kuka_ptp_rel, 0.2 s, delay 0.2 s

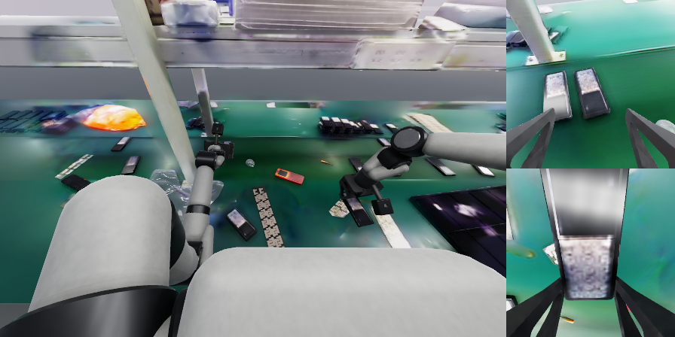R joints -58 73 -70 -107 -76 -56 -26, 390 -286 90, 8 2 -100, -18 98 1, 52. L joints 1 6 1 -110 -3 44 -10, 661 200 93, 88 -8 -46, -13 -99 -6, 80. Torso joints 600. Base. Camera 65 59 566, 69 0 -72, 0 -100 1

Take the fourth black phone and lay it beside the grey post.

R: PTP_REL {A1 -0.46, A2 -0.65, A3 0.00, A4 0.40, A5 2.06, A6 0.60, A7 -1.36}
R: GRIP(33.6)
L: PTP_REL {A1 0.99, A2 0.22, A3 -0.24, A4 -1.18, A5 -0.27, A6 -0.05, A7 -1.40}
L: GRIP(81.2)
